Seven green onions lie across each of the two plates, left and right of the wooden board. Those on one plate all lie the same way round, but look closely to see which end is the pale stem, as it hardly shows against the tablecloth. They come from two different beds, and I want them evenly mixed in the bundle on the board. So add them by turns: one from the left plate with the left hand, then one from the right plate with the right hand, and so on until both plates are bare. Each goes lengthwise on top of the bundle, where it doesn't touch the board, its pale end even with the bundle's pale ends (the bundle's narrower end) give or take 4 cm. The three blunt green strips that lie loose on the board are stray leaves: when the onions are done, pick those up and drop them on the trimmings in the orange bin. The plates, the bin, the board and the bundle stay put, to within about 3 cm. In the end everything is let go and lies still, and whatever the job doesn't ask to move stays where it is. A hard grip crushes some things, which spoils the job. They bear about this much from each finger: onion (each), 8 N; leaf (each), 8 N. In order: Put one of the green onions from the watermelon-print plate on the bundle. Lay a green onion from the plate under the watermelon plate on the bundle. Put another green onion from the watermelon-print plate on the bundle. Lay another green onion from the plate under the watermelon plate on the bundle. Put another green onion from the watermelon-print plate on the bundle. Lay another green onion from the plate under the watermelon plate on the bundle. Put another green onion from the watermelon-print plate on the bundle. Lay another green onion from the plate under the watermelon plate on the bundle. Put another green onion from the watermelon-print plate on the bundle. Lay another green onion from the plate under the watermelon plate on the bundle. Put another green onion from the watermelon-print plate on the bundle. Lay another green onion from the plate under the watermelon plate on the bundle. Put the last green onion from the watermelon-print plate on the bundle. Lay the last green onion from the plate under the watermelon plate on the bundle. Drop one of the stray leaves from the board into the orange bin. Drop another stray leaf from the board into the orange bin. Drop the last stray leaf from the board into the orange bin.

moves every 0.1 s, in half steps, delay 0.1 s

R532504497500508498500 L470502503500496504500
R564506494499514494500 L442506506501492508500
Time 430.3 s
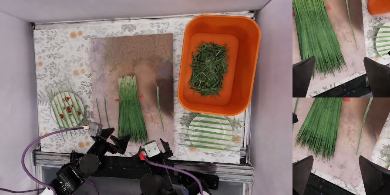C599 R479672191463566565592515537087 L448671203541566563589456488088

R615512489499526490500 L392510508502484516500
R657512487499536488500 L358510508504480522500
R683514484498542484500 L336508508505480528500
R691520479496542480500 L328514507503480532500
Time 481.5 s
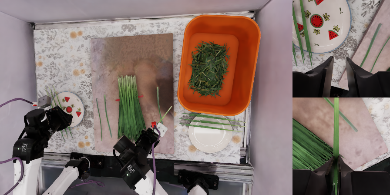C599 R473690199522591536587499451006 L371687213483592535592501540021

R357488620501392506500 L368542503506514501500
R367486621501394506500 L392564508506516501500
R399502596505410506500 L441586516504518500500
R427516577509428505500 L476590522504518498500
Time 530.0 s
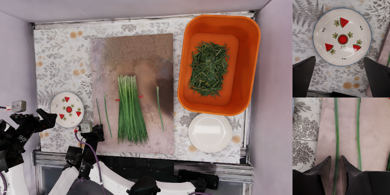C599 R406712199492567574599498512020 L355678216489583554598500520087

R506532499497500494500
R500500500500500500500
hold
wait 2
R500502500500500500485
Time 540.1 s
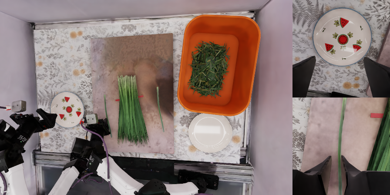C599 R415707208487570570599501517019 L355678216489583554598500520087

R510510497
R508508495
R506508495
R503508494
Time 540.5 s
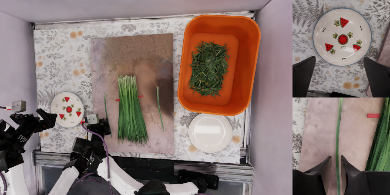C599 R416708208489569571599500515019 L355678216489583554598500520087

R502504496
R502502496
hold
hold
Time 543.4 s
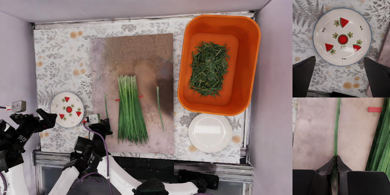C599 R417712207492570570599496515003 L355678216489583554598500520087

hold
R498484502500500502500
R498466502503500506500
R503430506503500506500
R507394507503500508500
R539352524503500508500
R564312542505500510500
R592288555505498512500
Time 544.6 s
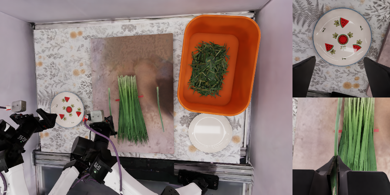C599 R438678220493569572599500511003 L355678216489583554598500520087

R655410561498490498500
R657422565500488500500
R655428567500486502500
R650430576505486506500
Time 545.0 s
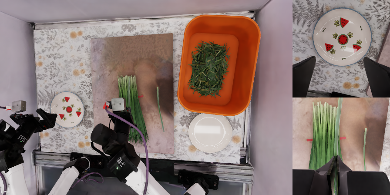C599 R464670230497573568600496508003 L355678216489583554598500520087

R642432581507484507500
R639442583509484507500
R637446587511482507500
R633450592513482507500
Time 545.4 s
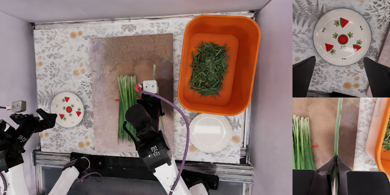C599 R490668243498575566600497507003 L355678216489583554598500520087

R632450596515482507500
R628464602515480507500
R626492602515480505500
R623534591510480503500
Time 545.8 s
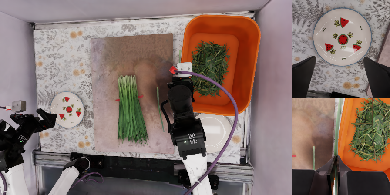C599 R514666256497575567600499506003 L355678216489583554598500520087

R618556581510482503500
R599568567514482503500
R586580556516482502500
R565572546516482500500
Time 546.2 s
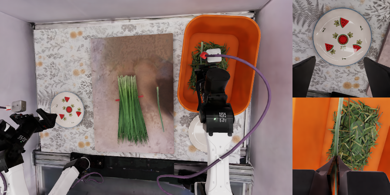C599 R534681263496577564600500507003 L355678216489583554598500520087

R549552550520484502500
R537524549522486502500
R528510543522488502500
R518492536520488500500
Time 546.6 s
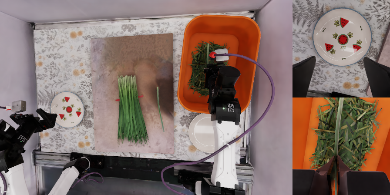C599 R541693266494577564600500510003 L355678216489583554598500520087

R509484531518490500500
R503480526514490501500
R502480522514490503500
R502482520512492503500
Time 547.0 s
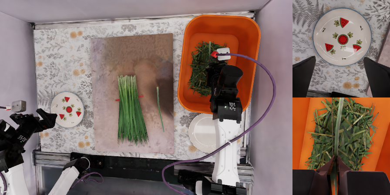C599 R542693267493575566599500511003 L355678216489583554598500520087

R502480520512492503500
R504482516510494501500
R503486512508496501500
R501490508
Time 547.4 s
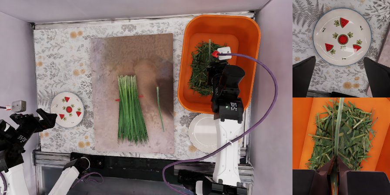C599 R542692269491572568599500513003 L355678216489583554598500520087

R498494504
hold
hold
hold
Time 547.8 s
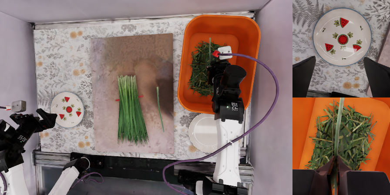C599 R542691270490571570599500514003 L355678216489583554598500520087

hold
R500500498498500498516
R500500498498500498516
R500500498498500498512
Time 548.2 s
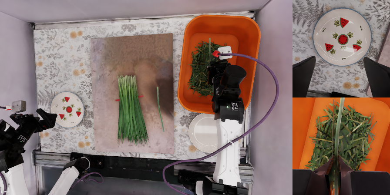C599 R542691270490571570599500514018 L355678216489583554598500520087

hold
hold
hold
hold
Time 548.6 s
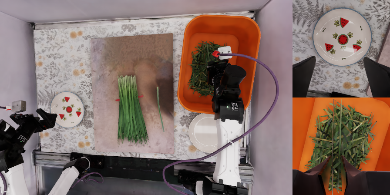C599 R542691269490571569599500515018 L355678216489583554598500520087

R486476483498502498500
R473452468494502499500
R446414443490500499500
R418372422490500499500
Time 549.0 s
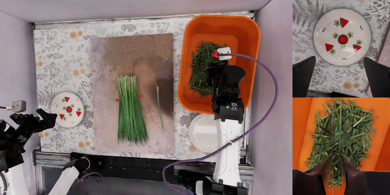C599 R542692266491576564599500514018 L355678216489583554598500520087

R388342406490500501500
R375336396490502501500
R366368386486504501500
R365414374478508502500
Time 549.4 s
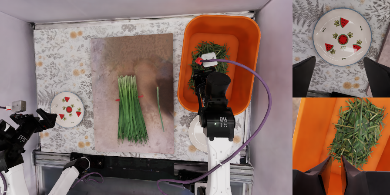C599 R523669256489577563598499519018 L355678216489583554598500520087

R364464366472510501500
R364488366472512501500
R377522373476512500500
R388548380480514500500
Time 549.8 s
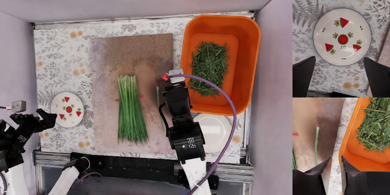C599 R498667239488585552598500522018 L355678216489583554598500520087

R420596395480516500500
R442626417484516500500
R461638446492516503500
R469634467498514504500
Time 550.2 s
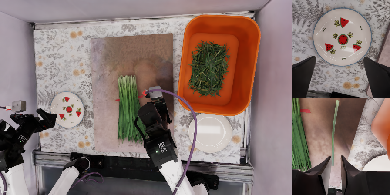C599 R488688221493593537598499520018 L355678216489583554598500520087

R473602489509512507500
R475576506513510509500
R479554514513508509500
R485546513509508505500
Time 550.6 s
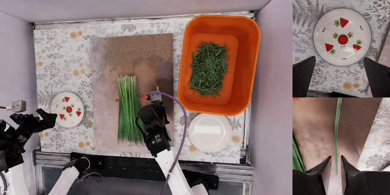C599 R486703218493593537598500518018 L355678216489583554598500520087

R491544507504506502500
R496546500498506498500
R499538494496506496500
R499528492496506496500
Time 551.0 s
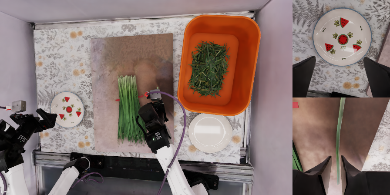C599 R485707220493592538598501518018 L355678216489583554598500520087

R499518492
R499512492
R499510492
R499512492
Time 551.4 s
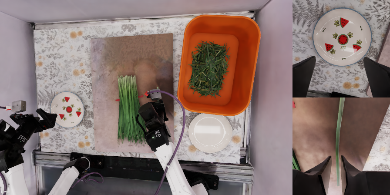C599 R485708220493593537599500517018 L355678216489583554598500520087

R499510492
R501510494
R504510496
R504506498
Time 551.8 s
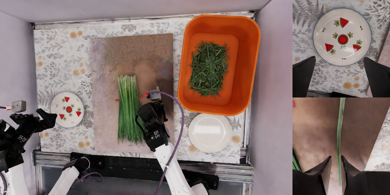C599 R485709219495593537599500515018 L355678216489583554598500520087

hold
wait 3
R500504500
R502510500
R502514498498498498500
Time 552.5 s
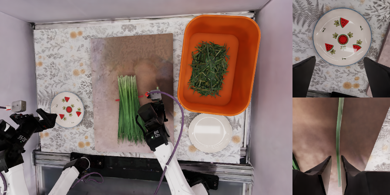C599 R485710219495593537599500515018 L355678216489583554598500520087

R502516498
R502516498496498498500
R502516498496498496500
R502516498494498497500
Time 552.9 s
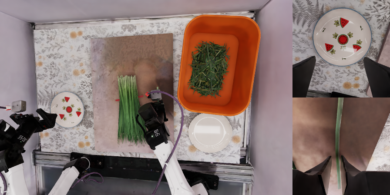C599 R485712218496593536599499515018 L355678216489583554598500520087

R504518496494498497500
R502516498
R500500500500500500500
hold
R500498500
R500496498
R502496498
R502494498
R502492498
R502492498
R502492498500500500487
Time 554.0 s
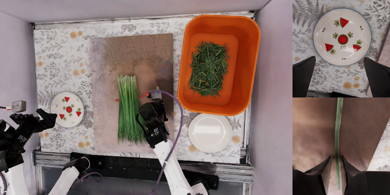C599 R485713218496594535599498515018 L355678216489583554598500520087

R502492498500500500487
R500492498500500500491
R498492496
R498492496
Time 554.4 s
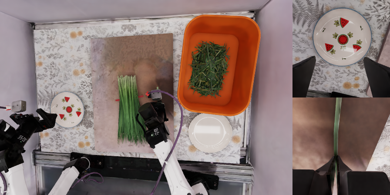C599 R486713218497594535599498515003 L355678216489583554598500520087

R498492496
R496476500502500504500
R494460503507500505500
R494424505509500507500
R495390509511498507500
R502344524513498507500
R512314537515500507500
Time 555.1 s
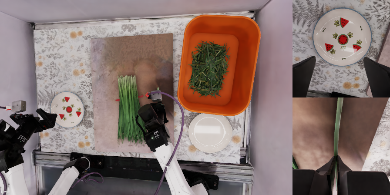C599 R485704219496593537599499514003 L355678216489583554598500520087

R532308543513500505500
R552314541510498501500
R585338546506498497500
R604362552506496495500
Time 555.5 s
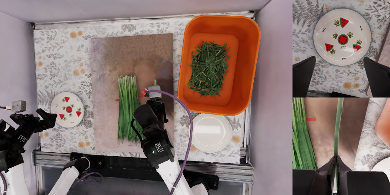C599 R488672229491587549599503512003 L355678216489583554598500520087

R623408564503494492500
R634448575501492490500
R635478591507490493500
R629488608516488496500
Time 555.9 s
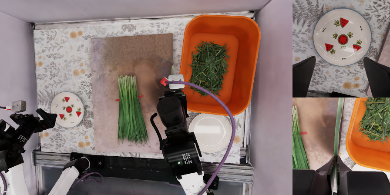C599 R507656242494583555600501509003 L355678216489583554598500520087

R616508623526488499500
R604516643536486501500
R594554636532486501500
R588590624526486499500
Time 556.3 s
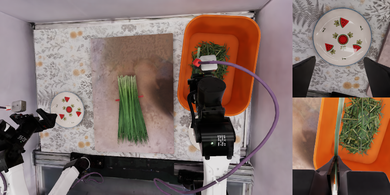C599 R526659257493578563600501509003 L355678216489583554598500520087

R579622593514488497500
R569632572506488497500
R554610555506488495500
R543586546506488497500
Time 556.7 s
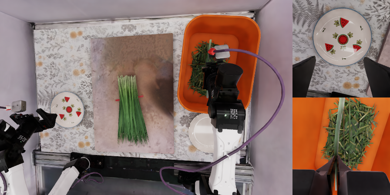C599 R537680265493580560599501510003 L355678216489583554598500520087

R534562539508490497500
R529548533508492497500
R523532528508494497500
R516520523506494497500
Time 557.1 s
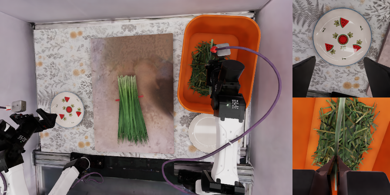C599 R541688267493580560599501512003 L355678216489583554598500520087

R514514521506494499500
R512510517506494499500
R512510517506494499500
R512510517506496499500
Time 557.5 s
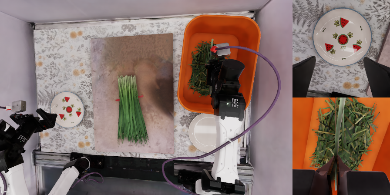C599 R541688268492579560599500513003 L355678216489583554598500520087

R511510513
R509510509
R502508504
hold
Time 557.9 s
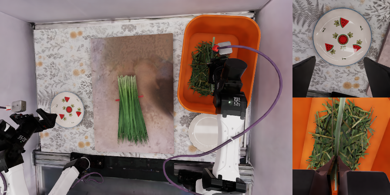C599 R543690270491578562599500514003 L355678216489583554598500520087

hold
R498496498
R498496498
R498496498
R498496498
R498496498
R498496498
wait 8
R500496498500500500516
